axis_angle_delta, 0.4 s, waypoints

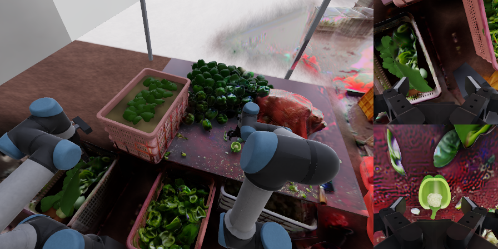R 534 -392 79, 0 0 -100, -37 -93 0, 85. L 329 396 294, -1 2 -100, -66 -75 -1, 85. Camera -93 -35 984, 65 -4 -76, -4 -100 2

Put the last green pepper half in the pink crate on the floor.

right position: -0.1 -0.3 -5.8; rotation: -0.90 0.37 0.22 0.2; gripper: 8.5
left position: 0.0 0.0 0.0
